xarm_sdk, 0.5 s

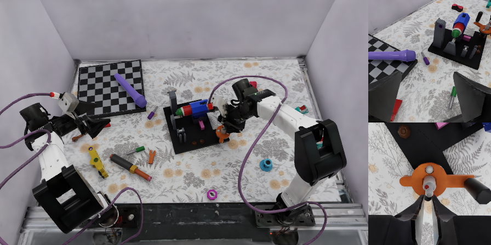R 311 -131 91, 13 49 -86, 96 -26 -1, 11. L 300 323 236, 65 -75 -9, -75 -66 1, 80. Camera -181 24 963, 51 2 -86, 0 -100 -2
right.set_servo_cartesian([310.7, -130.7, 90.7, -179.6, -30.3, 74.5])
right.set_gripper_position(100)
left.set_servo_cartesian([299.7, 322.6, 236.2, 172.7, -84.8, -41.6])
left.set_gripper_position(738)

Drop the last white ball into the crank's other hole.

right.set_servo_cartesian([312.6, -131.6, 84.9, -180.0, -30.3, 74.3])
right.set_gripper_position(42)
left.set_gripper_position(733)
